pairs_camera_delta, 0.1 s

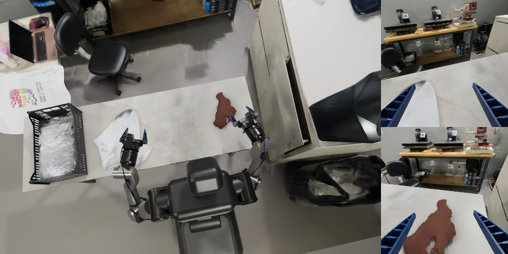R 305 -99 1441, -38 -74 55, 91 -41 7, 101. L -334 20 1420, 8 -86 50, 100 8 -2, 101. Camera 1570, -4 -27 -96

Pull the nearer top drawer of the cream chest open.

R: position x=+67 y=+5 z=+36 rotation rx=-7.1 ry=+7.3 rz=+2.9
